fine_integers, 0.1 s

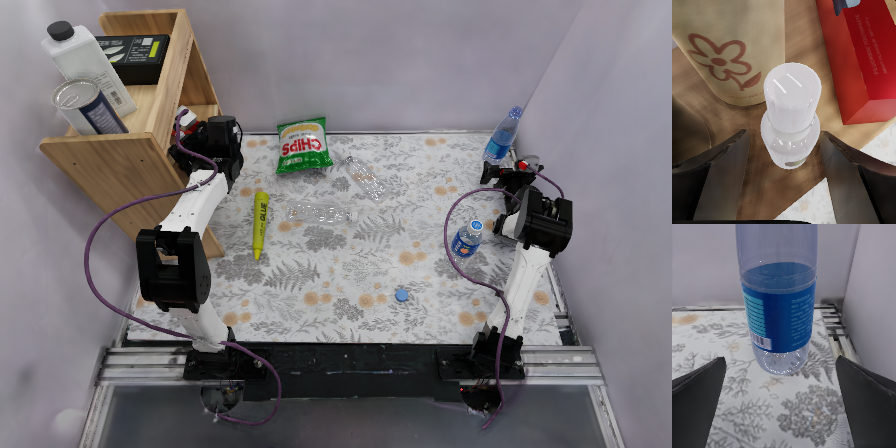R 577 -469 66, 99 -1 15, -1 -100 0, 89. L 460 409 238, 52 80 -30, 84 -55 -1, 60. Camera -167 29 961, 51 1 -86, 0 -100 -1
57701,-46938,6585,20379,-79,23816,8927,46048,40880,23825,-18953,-10136,-13870,6020

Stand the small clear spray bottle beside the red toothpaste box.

57701,-46930,6596,20390,-93,23816,8960,45676,40461,24044,-18856,-10236,-13983,6044
